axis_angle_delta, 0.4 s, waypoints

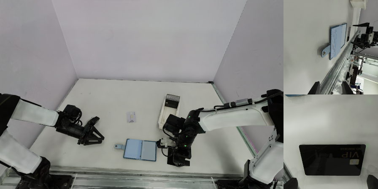R 135 -158 27, -3 5 -100, 98 -21 -3, 93. L 181 215 65, -6 -88 -47, -3 -47 88, 30. Camera -183 19 664, 76 0 -65, 2 -100 2

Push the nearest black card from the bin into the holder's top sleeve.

right position: 0.2 -0.5 0.0; rotation: -0.74 -0.41 0.53 3.0; gripper: 9.4
left position: 0.0 0.0 0.0
